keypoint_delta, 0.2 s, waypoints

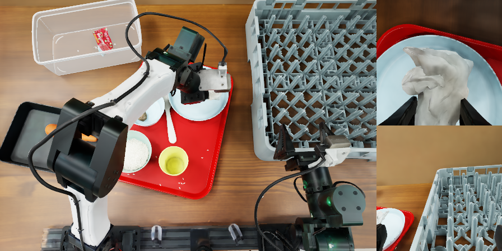R 263 596 186, -10 5 99, 99 11 9, 94. L 47 706 332, 46 87 15, 4 15 -99, 36. Camera 789, 0 95 31, 100 0 0

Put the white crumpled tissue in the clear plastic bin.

R500500500496499500504500500 L500500501500500506501501495
